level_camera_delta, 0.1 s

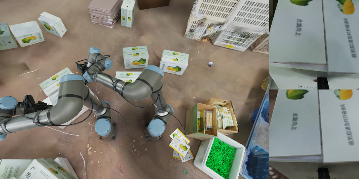R -426 899 523, -45 74 -49, -68 7 73, 0. L -638 898 322, 57 74 37, 68 -17 -72, 0. Camera 1151, 0 89 46, 100 0 0

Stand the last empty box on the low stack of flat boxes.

R497502499500500500499 L500501500500500500501
